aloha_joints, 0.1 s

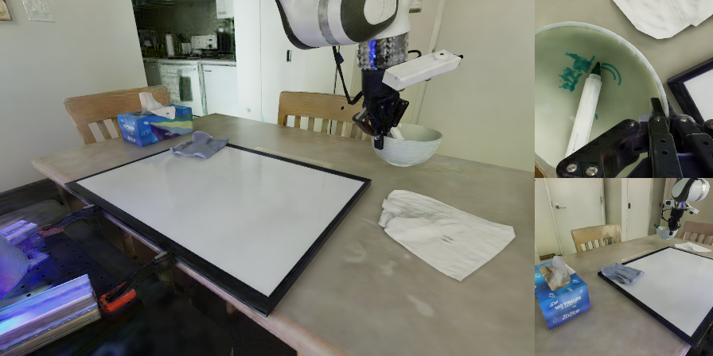R joints -31 37 6 -100 -8 150 -81, 648 -314 108, 18 -12 -98, -84 50 -22, 6. Camera 38 -447 304, 72 53 -44, 59 -81 0
[-0.548, 0.643, 0.109, -1.753, -0.135, 2.609, -1.412, 0.06]

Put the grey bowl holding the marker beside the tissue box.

[-0.548, 0.646, 0.108, -1.754, -0.136, 2.611, -1.409, 0.00]
